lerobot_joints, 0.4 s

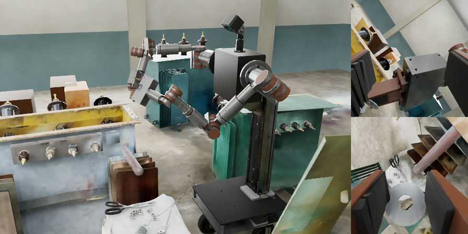R joints -2 66 20 -77 74 72 111, 582 -76 420, 40 44 -80, -58 -55 -60, 29. L joints -127 -108 89 -97 -56 65 -12, 599 26 528, 33 -94 12, -55 -9 83, 56. Camera 986 1739 978, -32 -88 -34, -94 34 0
{"right_j1.pos": -1.6, "right_j2.pos": 66.2, "right_j3.pos": 19.6, "right_j4.pos": -76.9, "right_j5.pos": 74.2, "right_j6.pos": 71.5, "right_j7.pos": 110.7, "right_grip.pos": 41, "left_j1.pos": -127.2, "left_j2.pos": -108.3, "left_j3.pos": 89.0, "left_j4.pos": -97.5, "left_j5.pos": -55.5, "left_j6.pos": 65.0, "left_j7.pos": -11.8, "left_grip.pos": 78}

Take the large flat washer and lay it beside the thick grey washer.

{"right_j1.pos": -6.3, "right_j2.pos": 59.2, "right_j3.pos": 11.1, "right_j4.pos": -100.2, "right_j5.pos": 51.2, "right_j6.pos": 83.8, "right_j7.pos": 100.6, "right_grip.pos": 35, "left_j1.pos": -127.4, "left_j2.pos": -108.2, "left_j3.pos": 89.0, "left_j4.pos": -97.5, "left_j5.pos": -55.6, "left_j6.pos": 64.9, "left_j7.pos": -11.6, "left_grip.pos": 77}
